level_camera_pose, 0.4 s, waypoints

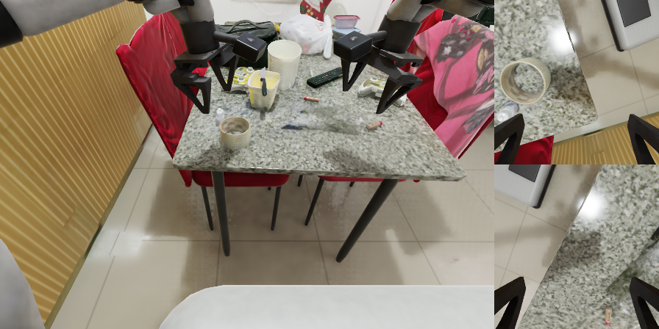R 229 247 429, -16 98 -8, -42 1 91, 89. L -60 251 434, 16 99 -7, -39 0 -92, 89. Base. Camera 440, 0 72 70, 100 0 0
R557562357484598492458501591089 L485563358516599493461500408089 B500500500

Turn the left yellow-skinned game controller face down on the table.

L485563358515599493461500408089 B520497500
